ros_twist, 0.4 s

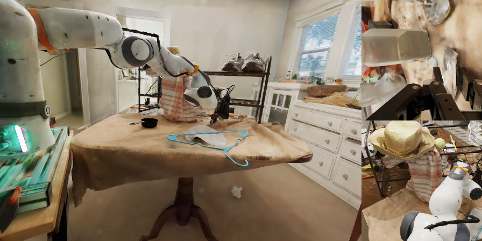R 902 171 24, 70 46 -54, -39 -39 -84, 22. Camera 174 -644 256, 48 85 -24, 88 -48 6

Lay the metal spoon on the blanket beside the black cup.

twist: {linear: {x: 0.000, y: 0.000, z: 0.000}, angular: {x: 0.00, y: 0.00, z: 0.00}}
gripper: {position: 0.022}
